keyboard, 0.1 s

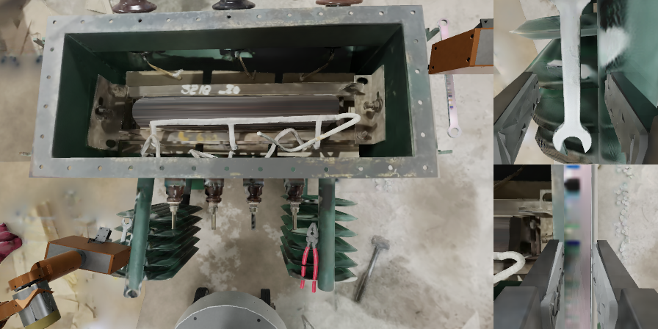R 334 469 204, 0 96 28, 100 1 -1, 12. L -401 736 -166, 0 100 -1, 98 0 -17, 30. Camera 1404, -5 100 7, 100 5 0

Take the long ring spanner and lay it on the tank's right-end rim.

R> d2 f10 s1 x12 L> a1 f1 x1
